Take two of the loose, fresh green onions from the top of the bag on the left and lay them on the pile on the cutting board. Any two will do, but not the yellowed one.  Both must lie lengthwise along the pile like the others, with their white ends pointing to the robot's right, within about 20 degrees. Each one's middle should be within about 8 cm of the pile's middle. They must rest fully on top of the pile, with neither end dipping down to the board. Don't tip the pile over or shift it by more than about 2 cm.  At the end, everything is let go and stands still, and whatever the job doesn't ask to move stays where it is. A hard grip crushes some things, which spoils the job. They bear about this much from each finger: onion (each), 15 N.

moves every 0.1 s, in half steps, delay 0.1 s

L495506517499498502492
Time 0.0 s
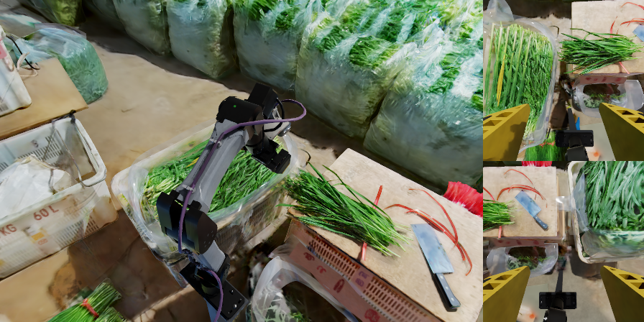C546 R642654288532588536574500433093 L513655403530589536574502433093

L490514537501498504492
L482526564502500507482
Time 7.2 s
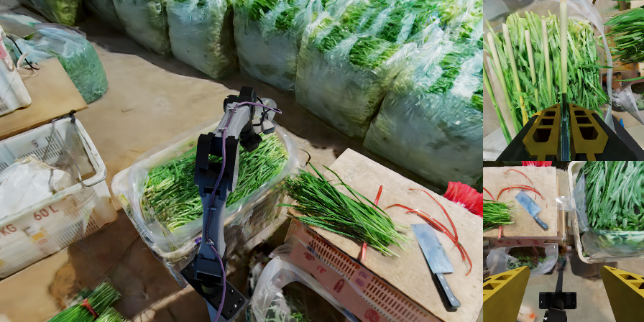C546 R642654288532588536574500433093 L503693453517594529554515417007

L563482466506522502500
L583478455508532502500
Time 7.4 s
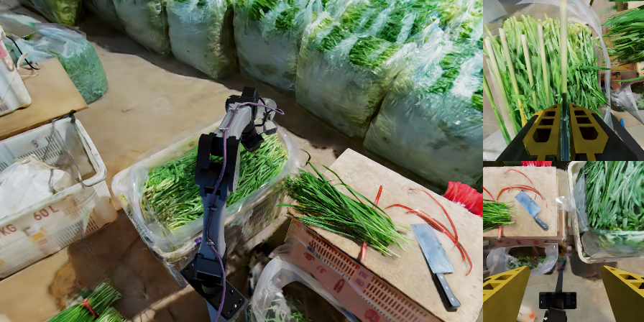C546 R642654288532588536574500433093 L506693452518594528551516416007

L600476438509542505500
L611472429510548507500
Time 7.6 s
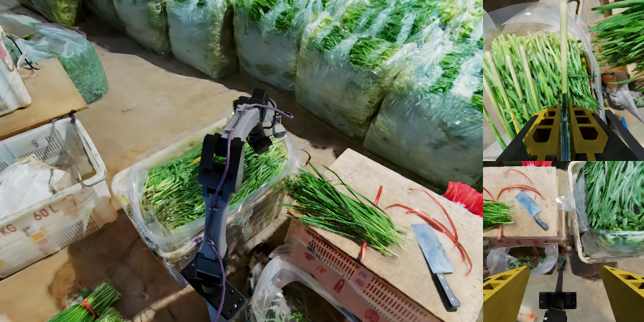C546 R642654288532588536574500433093 L514693449519594527543516411007

L622470420512556508500
L629472415514560508500
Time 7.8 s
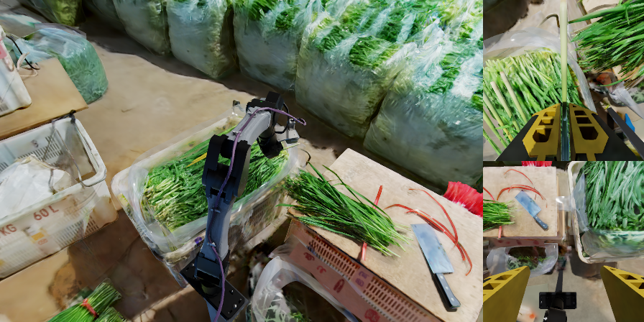C546 R642654288532588536574500433093 L524693444521594525530518406007

L630482413514564510500
L627486417514564510500
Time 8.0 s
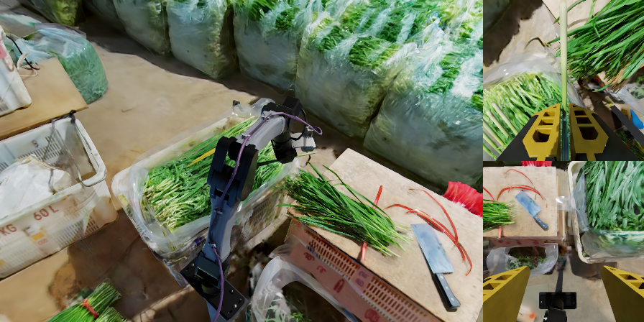C546 R642654288532588536574500433093 L537693437523595523513520403007

L627496423514564510500
L629506430514562510500
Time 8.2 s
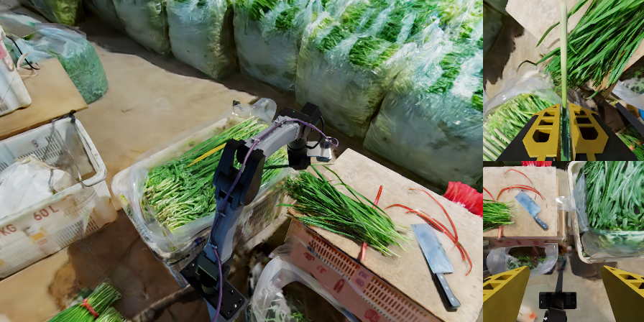C546 R642654288532588536574500433093 L548692429525594522495524403007

L631532432511560513500
L627550429508558515500
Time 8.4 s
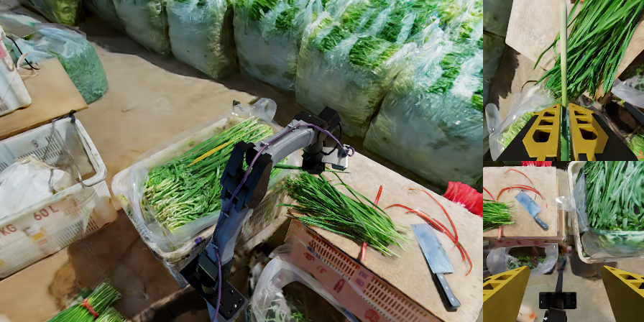C546 R642654288532588536574500433093 L560691423528594521478527406007

L620560434506552514500
L615562438507546512500
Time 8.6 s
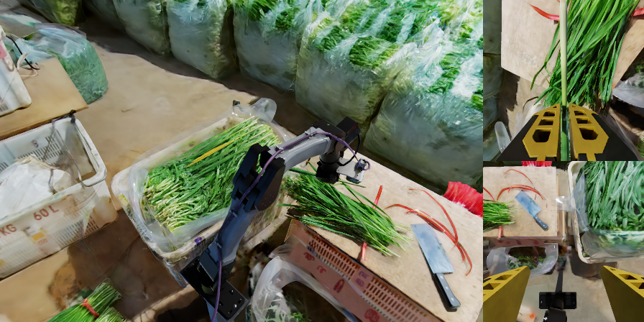C546 R642654288532588536574500433093 L572696417527595517462527412007

L597564450505534512500
L581568456501526511500
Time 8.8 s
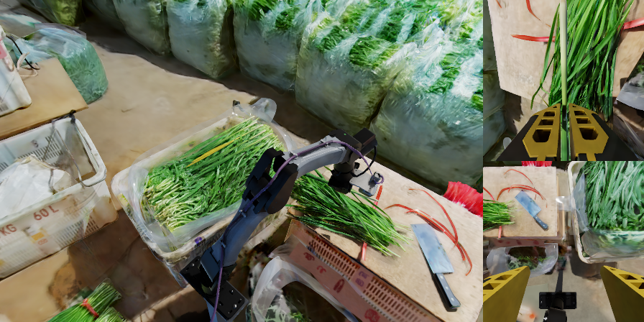C546 R642654288532588536574500433093 L582701411527595515451527417007

L557568468499518510500
L540564476497512510500
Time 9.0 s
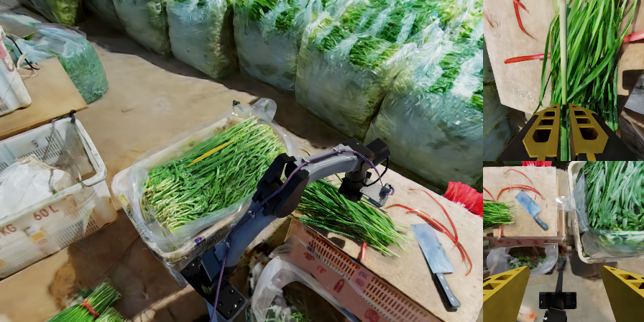C546 R642654288532588536574500433093 L590707407526596513444526421007

L523552486498508508500
L515542492498504508500
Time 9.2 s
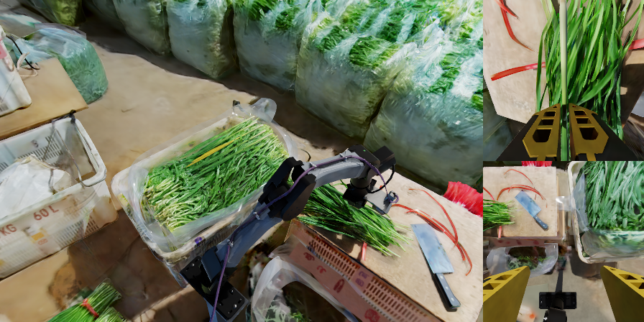C546 R642654288532588536574500433093 L593712406525596511441524423007

L505526495
L504512495
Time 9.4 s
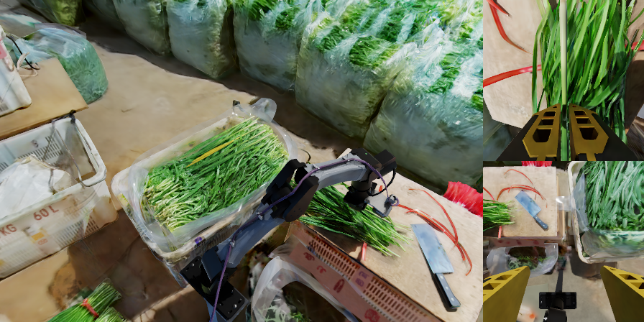C546 R642654288532588536574500433093 L594715406523597511440523423007

L500506494
L498506493
